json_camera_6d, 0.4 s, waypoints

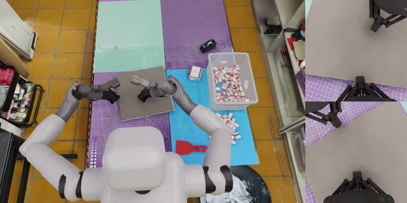R -76 -30 1295, -58 15 80, 30 -87 39, 0. L -195 -25 1296, 59 8 81, 40 84 -38, 0. Camera 1233, -2 -39 -92
{"right": {"position": [-0.076, -0.030, 1.295], "rotation": [-0.757, -0.467, -0.457, 0.304, -0.871, 0.387], "gripper": 0.000}, "left": {"position": [-0.195, -0.025, 1.296], "rotation": [0.706, -0.542, -0.456, 0.398, 0.836, -0.377], "gripper": 0.000}}

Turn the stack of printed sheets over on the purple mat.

{"right": {"position": [-0.076, -0.018, 1.299], "rotation": [-0.761, -0.466, -0.452, 0.304, -0.871, 0.385], "gripper": 0.000}, "left": {"position": [-0.198, -0.013, 1.300], "rotation": [0.713, -0.542, -0.445, 0.399, 0.835, -0.379], "gripper": 0.000}}
